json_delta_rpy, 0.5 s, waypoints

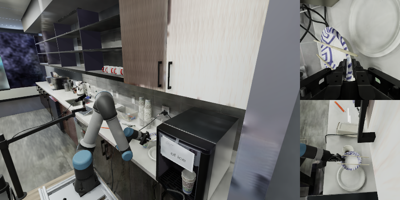R 572 -46 154, 80 -4 -59, -59 9 -80, 12. Camera -248 -848 890, 69 66 -29, 69 -72 0

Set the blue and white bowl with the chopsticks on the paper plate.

{"arm": {"position": {"x": 0.7, "y": -51.3, "z": -54.5}, "rotation": {"roll": 0.2, "pitch": 0.1, "yaw": -1.8}}}
